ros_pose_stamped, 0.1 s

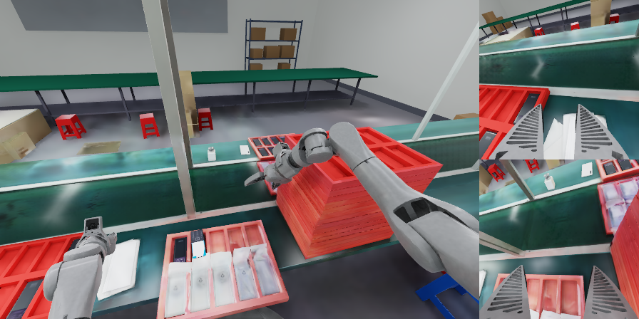R 506 -76 266, 43 37 -82, 20 -93 -31, 120. L 345 538 140, 63 47 -61, 43 -87 -22, 63. Base. Camera -111 25 806, 83 -2 -55, -1 -100 1
right_pose: {position: {x: 0.5064, y: -0.0755, z: 0.2655}, orientation: {x: -0.953, y: -0.062, z: -0.238, w: 0.179}}
right_gripper: {position: 0.1200}
left_pose: {position: {x: 0.3451, y: 0.5380, z: 0.1404}, orientation: {x: -0.884, y: -0.158, z: -0.394, w: 0.195}}
left_gripper: {position: 0.0626}
base: {forward: 0.0000, left: 0.0000, turn_left: 0.000}

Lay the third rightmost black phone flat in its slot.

right_pose: {position: {x: 0.5065, y: -0.0757, z: 0.2655}, orientation: {x: -0.953, y: -0.062, z: -0.238, w: 0.179}}
right_gripper: {position: 0.1198}
left_pose: {position: {x: 0.3743, y: 0.4658, z: 0.1203}, orientation: {x: -0.895, y: -0.191, z: -0.376, w: 0.146}}
left_gripper: {position: 0.0637}
